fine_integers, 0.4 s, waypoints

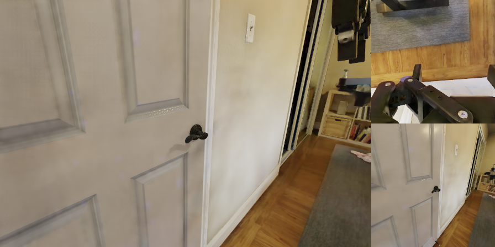R 416 113 384, -18 6 -98, 12 99 4, 85. Camera 406 538 382, 63 -71 -32, -74 -67 0
41604,11331,38371,-1743,-29544,-790,8549

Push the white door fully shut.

48151,9293,36953,3120,-30876,1157,2545
